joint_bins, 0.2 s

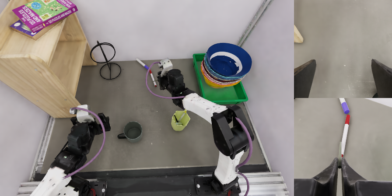R joints 24 114 77 17 1 -1, 527 -73 129, 85 37 -37, 40 -92 0, 4. L joints -22 48 25 -1 -18 -18, 293 239 144, 92 -2 -39, 5 -99 16, 86. Camera 12 7 834, 49 -1 -87, -3 -100 -1

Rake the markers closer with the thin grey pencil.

128 119 127 129 128 127 0 128 128 128 128 128 128 255
